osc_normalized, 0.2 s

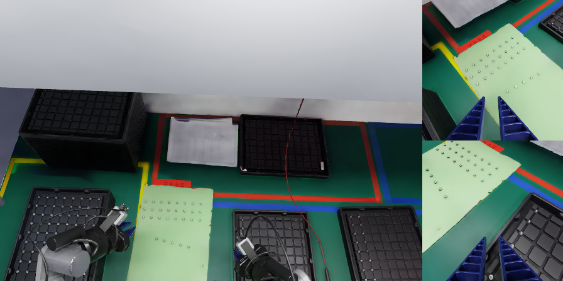R 339 -80 75, 56 49 -66, 67 -75 1, 20. L 379 276 172, 56 -45 -70, -63 -77 0, 21. Camera 66 33 1302, 50 -1 -87, 3 -100 2

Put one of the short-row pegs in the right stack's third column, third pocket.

[0.017, 0.116, -0.008, -0.010, 0.010, 0.149, 0.63, -0.040, 0.041, -0.037, 0.012, 0.012, -0.021, 0.63]
